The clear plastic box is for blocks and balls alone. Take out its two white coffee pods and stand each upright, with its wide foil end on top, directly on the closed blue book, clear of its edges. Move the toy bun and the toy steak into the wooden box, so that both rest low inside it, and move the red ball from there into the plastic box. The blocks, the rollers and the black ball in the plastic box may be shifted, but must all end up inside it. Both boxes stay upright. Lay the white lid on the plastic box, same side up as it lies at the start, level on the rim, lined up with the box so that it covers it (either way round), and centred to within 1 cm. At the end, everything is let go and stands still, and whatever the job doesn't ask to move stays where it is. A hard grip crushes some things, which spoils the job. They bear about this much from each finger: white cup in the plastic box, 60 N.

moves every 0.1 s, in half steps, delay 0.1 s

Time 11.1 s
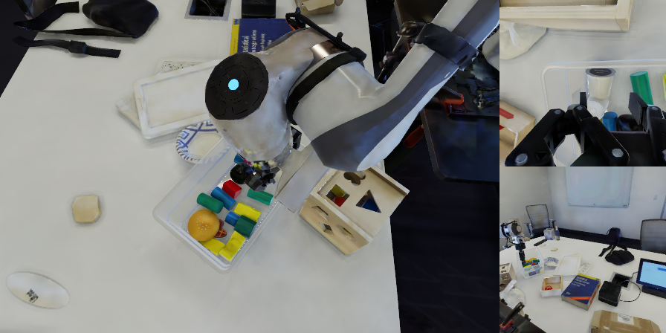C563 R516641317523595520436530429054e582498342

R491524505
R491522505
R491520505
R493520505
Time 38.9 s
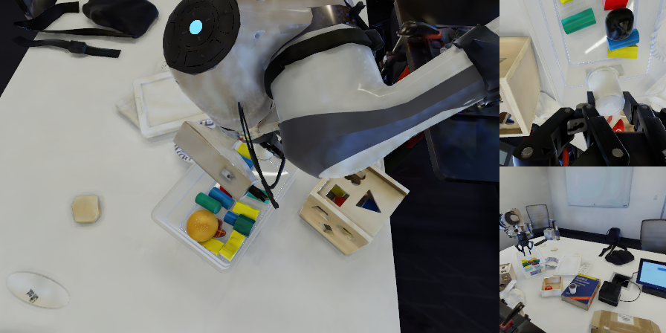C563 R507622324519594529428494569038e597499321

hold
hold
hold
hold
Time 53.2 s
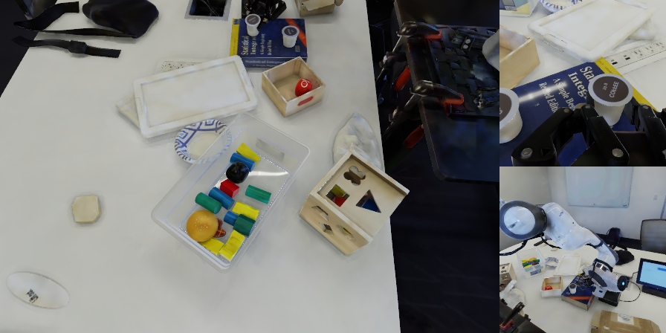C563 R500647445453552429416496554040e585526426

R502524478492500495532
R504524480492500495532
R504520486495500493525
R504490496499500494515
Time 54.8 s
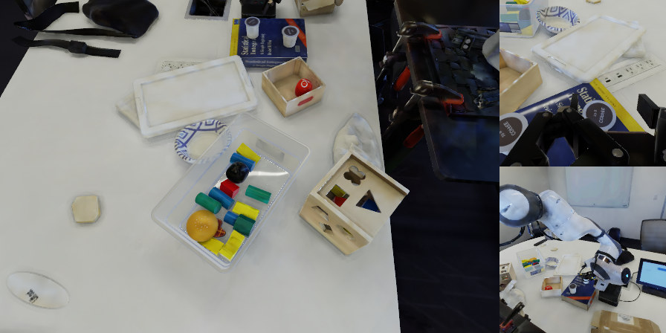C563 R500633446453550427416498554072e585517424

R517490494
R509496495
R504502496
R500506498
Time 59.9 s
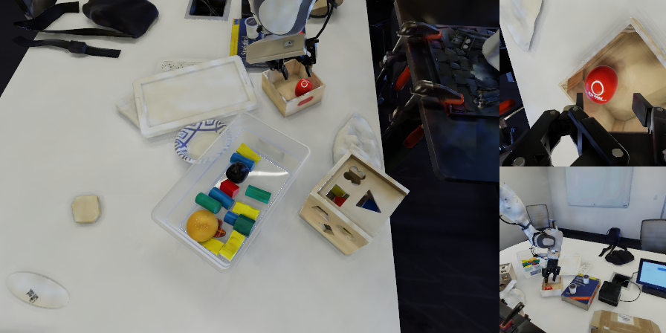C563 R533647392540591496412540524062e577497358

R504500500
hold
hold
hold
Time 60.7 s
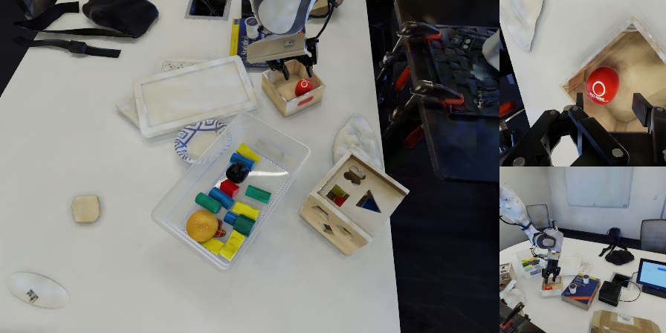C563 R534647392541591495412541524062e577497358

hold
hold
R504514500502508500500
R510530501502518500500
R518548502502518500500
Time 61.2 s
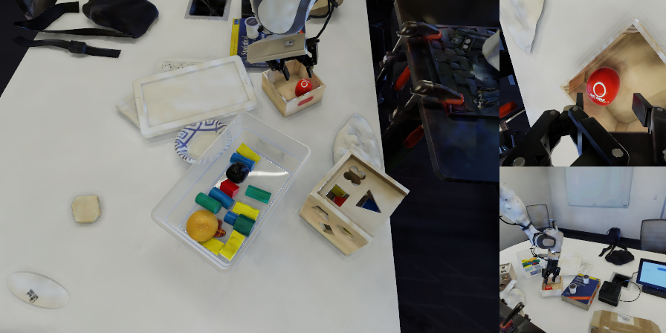C563 R534648392541591493412541525062e576497358

R524562503502516500500
R522564498504510500500
R517564496504506502500
R509552495
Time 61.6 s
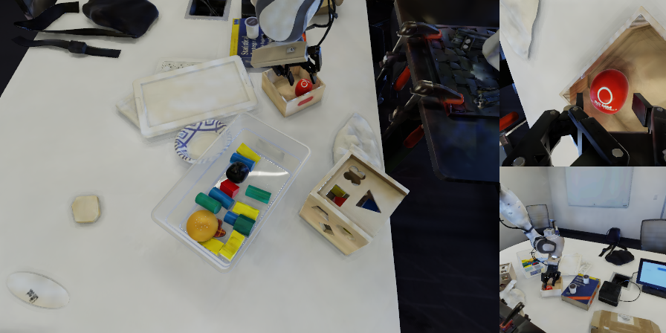C563 R539655392542590490415542531062e575502358

R505540494
R498526498
R492518499
R490512501
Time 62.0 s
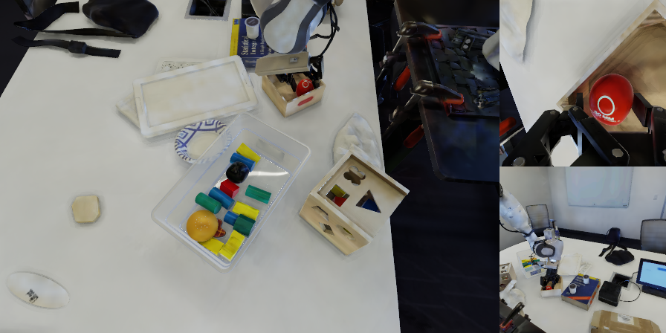C563 R541659392542590490415543532062e574504358

R490510501
R490510499502500504460
R490510499502500504460
R492508499502500502460
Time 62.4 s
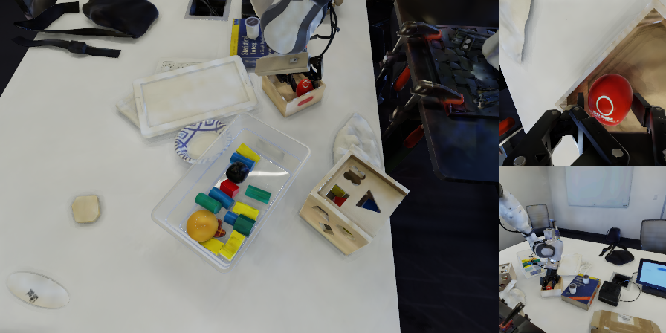C563 R540660392541591491415542532049e574504358

R494506499502500502460
R496504500502500502460
R496504500502500500460
R498484500502500500460
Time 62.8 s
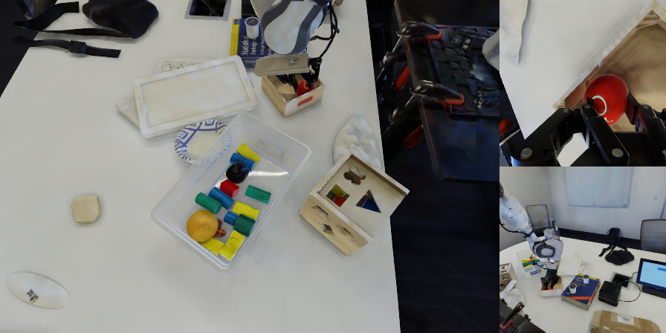C563 R540660391540591491414541532040e574504359

R498466500
R498434500
R500402500
R508372501
R520354498
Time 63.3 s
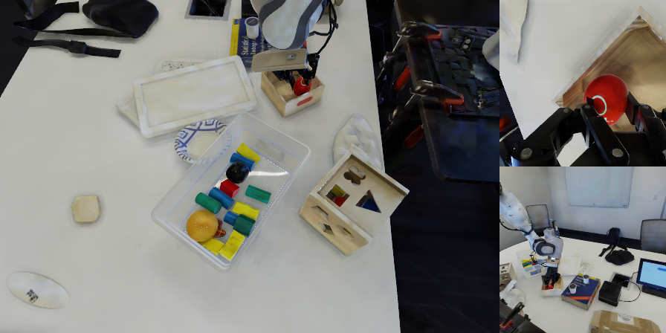C563 R536654392538592492413538531040e576500358

R529364493501502494490
R533380490499504494490
R537416490499504492490
R539444492501504492490
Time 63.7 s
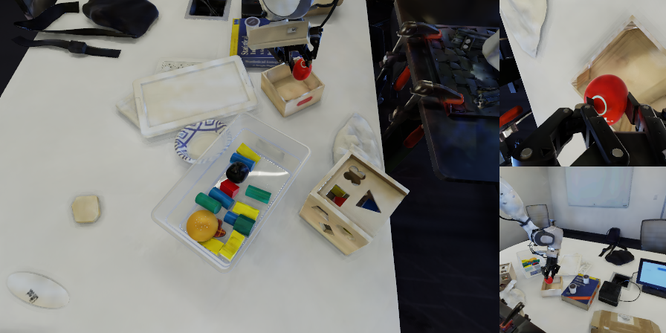C563 R535639392537593491413538531040e580490358

R539464496501502492490
R537474496501502492490
R532476498503502492490
R528474497503502492490
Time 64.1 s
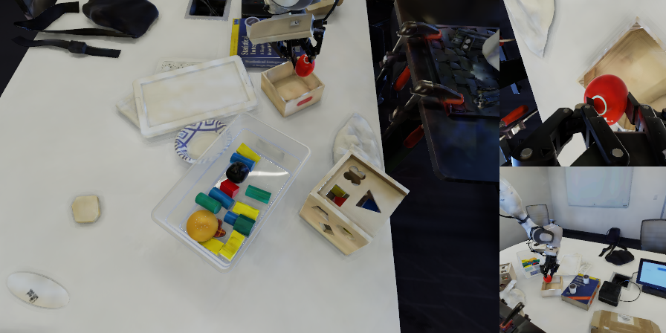C563 R536637392538592491413539531040e582487358

R523476497501502494490
R515480496
R508486497
R504494500
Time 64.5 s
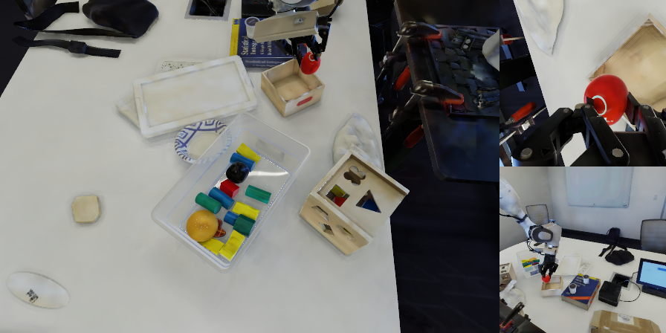C563 R539634391540591491414541532040e583486357

hold
hold
R498504502
R498504502
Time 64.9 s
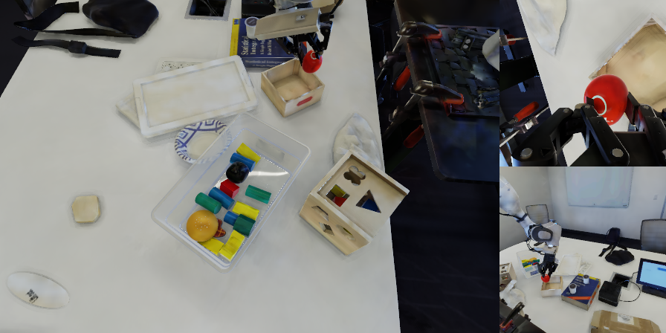C563 R540634391540591491415541532040e584485357

R498504502
R496504502
R496504502
R496504502
R498504502
R489490487500490500490
R483476472500480502490
R472458445498464504490
R463442421496454504490
R460440407494450503490
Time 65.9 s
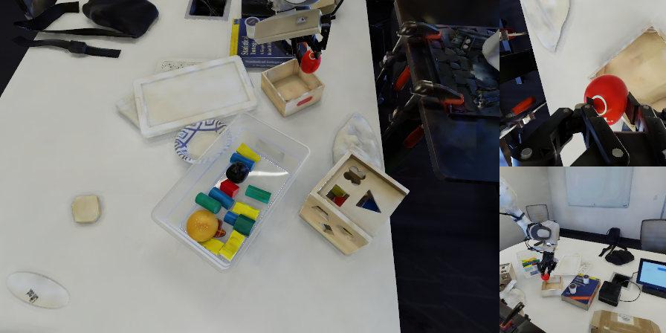C563 R537630387540591497411540522040e586483355

R458446405492450503490
R468460426492458503490
R470474430492460503490
R468482428492458501490
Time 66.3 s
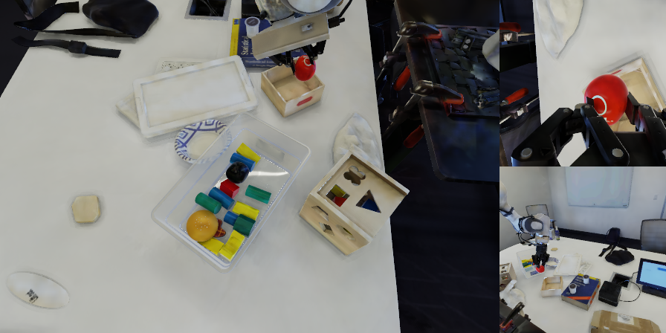C563 R532624375539592504408539504040e590480350

R469486432492460501490
R465490422492460501490
R461492417492458501490
R463496421494460501490
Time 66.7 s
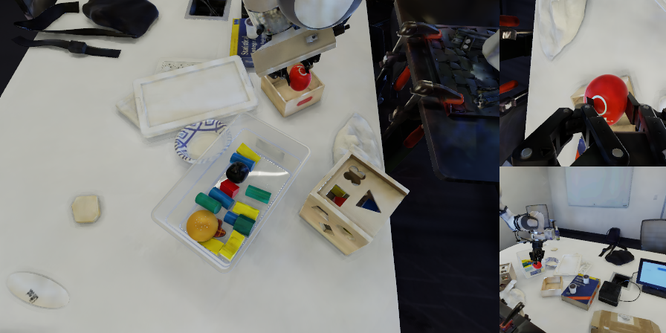C563 R527622365536593509408537486040e592480347

R461498419494458499490
R459502417496456500490
R460506425496458500490
R456508423496458500490
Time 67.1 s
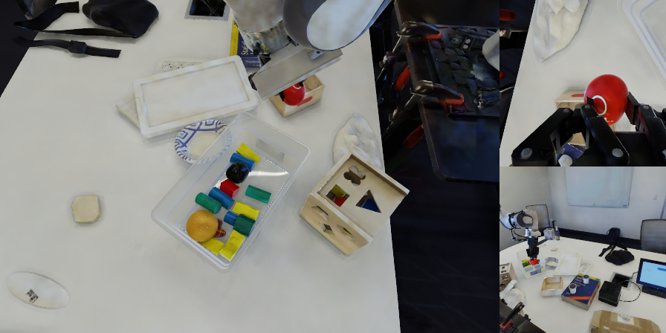C563 R521620351532594514413535467040e593481343

R455510418496456500490
R458510425496458500490
R457508421496458500490
R455508416496456500490
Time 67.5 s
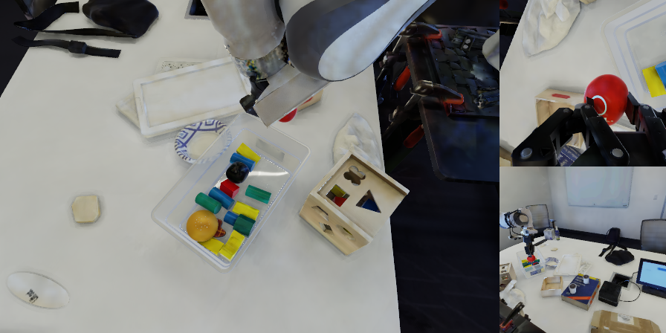C563 R516620340527594519420533451040e592484340

R457508421496458498490
R457514417498456498490
R455520414498454500490
R458524423498458500490
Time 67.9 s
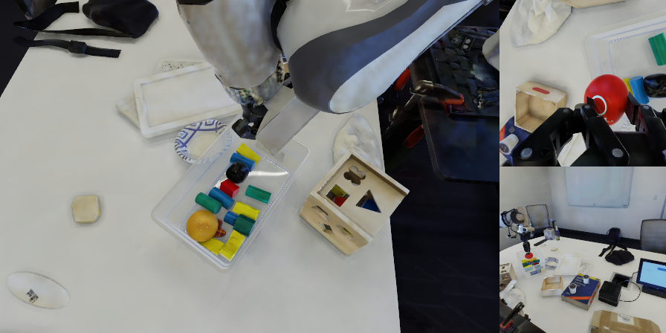C563 R510620329522595523430532436040e592488336

R469552438498464498490
R479578455498468498490
R483596468498470498490
R490608485496476500490
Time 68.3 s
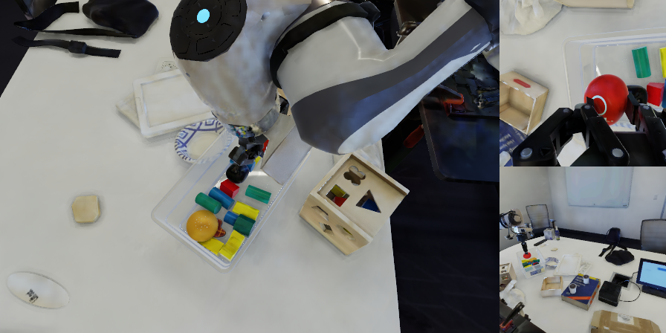C563 R508626322520595526440532427040e590494333

R494610497496484500490
R499610506496488500490
R498584504494492499490
R498584502494492501490
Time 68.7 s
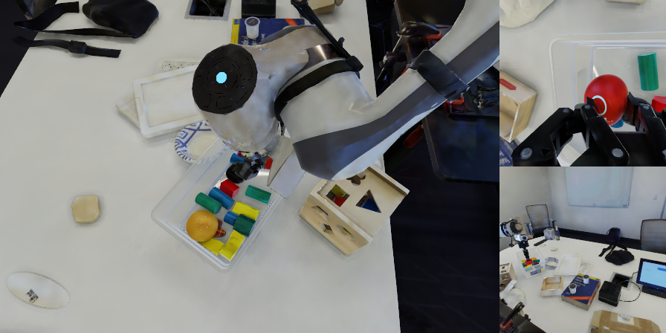C563 R509640324519594528443533425040e587502331

R500586500492494501490
R502582498492494499490
R502580498492494499490
R500574496492494499490
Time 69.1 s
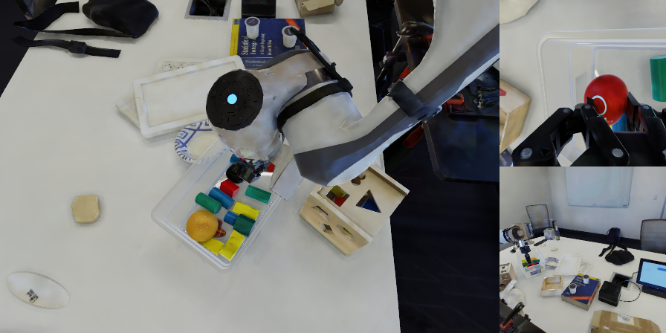C563 R511650327518594528444534424040e585507330

R499562492492494501490
R497552488492496501490
R496538485492496499490
R494526483492496499490
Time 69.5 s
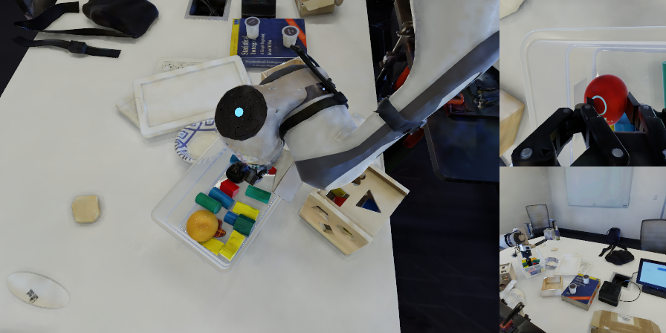C563 R512656329518594529444534424040e584511330

R492518481490496499524
R494516481490496499524
R494516481490496499524
R496516481492496499517
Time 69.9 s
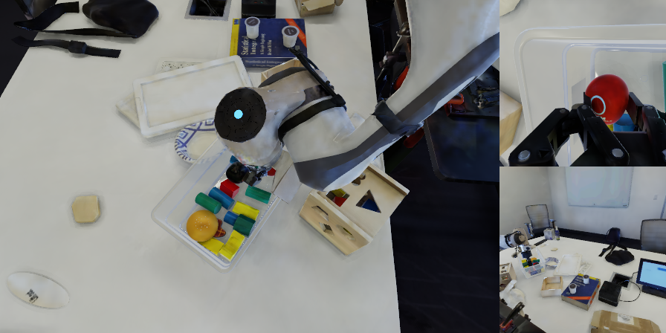C563 R511657328518594528445533424056e583512330

R492492479494496499508
R488466479
R483426474
R483392470
